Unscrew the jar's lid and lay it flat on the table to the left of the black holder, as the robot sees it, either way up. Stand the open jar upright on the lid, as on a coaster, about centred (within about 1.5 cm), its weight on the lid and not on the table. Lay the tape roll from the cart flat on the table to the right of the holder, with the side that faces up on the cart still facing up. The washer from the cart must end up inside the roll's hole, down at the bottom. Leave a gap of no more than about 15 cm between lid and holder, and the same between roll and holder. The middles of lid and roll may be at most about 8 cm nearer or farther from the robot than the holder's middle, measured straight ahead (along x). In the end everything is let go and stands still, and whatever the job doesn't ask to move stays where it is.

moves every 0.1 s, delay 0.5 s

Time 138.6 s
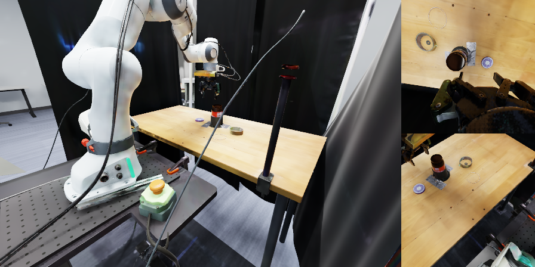C523 R514559524500600500414500551084e460453424

R510519487502498498500
R503528495502498498500
R500531500502498498500
R501532502502498498500
R502525504502498498500
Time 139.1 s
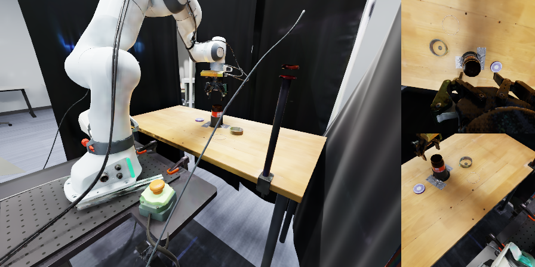C523 R524559512499600498414500550084e463451420

R502521505502498498500
R503517505502498498500
R503515505502498498500
R503514505502498498500
R503513505502498498500
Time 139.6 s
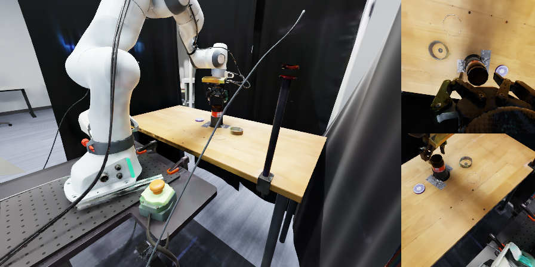C523 R525568509498600498414500550084e464452420

R503513505502498498500
R503513505503498498500
R503512505503498498500
R502509505502498498500
R502506504502498498500
